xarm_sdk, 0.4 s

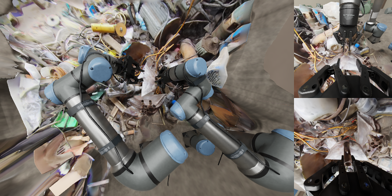R 555 60 287, 16 32 -93, -95 31 -6, 26. L 581 160 336, -22 -77 -61, -95 30 -4, 55. Camera 401 223 923, 7 -11 -99, -21 -97 9
right.set_servo_cartesian([554.7, 60.4, 286.7, -176.4, 20.7, -106.8])
right.set_gripper_position(254)
left.set_servo_cartesian([581.4, 159.6, 336.5, -176.4, -52.6, -110.4])
left.set_gripper_position(532)

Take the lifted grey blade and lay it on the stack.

right.set_servo_cartesian([555.2, 59.4, 290.4, -177.8, 21.2, -107.2])
right.set_gripper_position(4)
left.set_servo_cartesian([572.9, 111.2, 297.8, -176.0, -52.7, -111.9])
left.set_gripper_position(536)
